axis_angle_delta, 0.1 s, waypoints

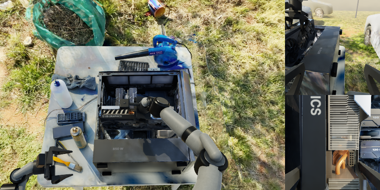R 530 -28 277, 0 38 -93, 100 1 0, 71. L 294 233 331, 15 -98 -9, -99 -15 0, 89. Camera 68 -47 1350, 47 -1 -88, 1 -100 1

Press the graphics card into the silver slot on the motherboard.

right position: 0.0 0.5 -5.0; rotation: 0.25 0.53 0.81 0.9; gripper: 3.0
left position: 0.0 0.0 0.1; rotation: 0.09 0.99 0.06 0.6; gripper: 9.0
